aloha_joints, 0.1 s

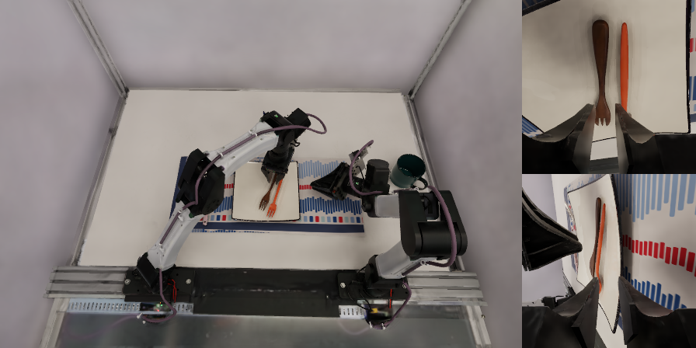R joints 1 90 23 32 -50 50, 295 -157 63, 54 75 -38, -2 -44 -90, 19. L joints -46 137 127 -70 -3 -24, 315 -24 63, 6 -2 -100, -34 -94 0, 18. Camera -168 5 942, 49 1 -87, 2 -100 0
[-0.811, 2.392, 2.209, -1.215, -0.056, -0.417, 0.22, 0.015, 1.567, 0.406, 0.555, -0.867, 0.870, 0.22]

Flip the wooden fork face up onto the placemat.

[-0.810, 2.367, 2.201, -1.229, -0.071, -0.404, 0.23, 0.015, 1.567, 0.406, 0.556, -0.867, 0.870, 0.22]
